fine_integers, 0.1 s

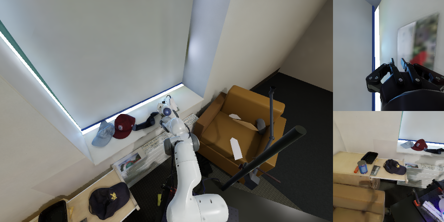R 835 443 58, 74 32 -59, -39 -52 -76, 31. Camera -104 102 1034, 65 23 -73, 33 -94 0
83488,44316,5830,-21337,9459,-7997,3149

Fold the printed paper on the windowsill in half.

82807,44567,7163,-21441,9973,-7607,4004
